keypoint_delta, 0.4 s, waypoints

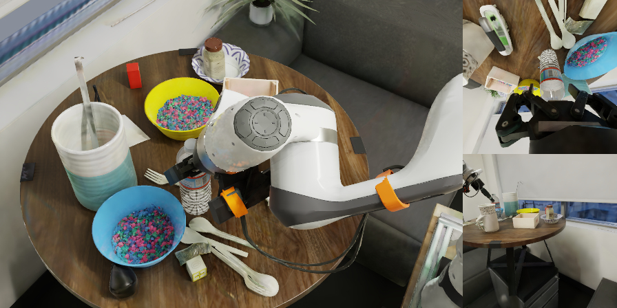R -59 743 585, -29 83 47, -84 2 -55, 89. Camera 888, 0 77 63, 100 0 0

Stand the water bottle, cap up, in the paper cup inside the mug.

R495516504492497500499495506
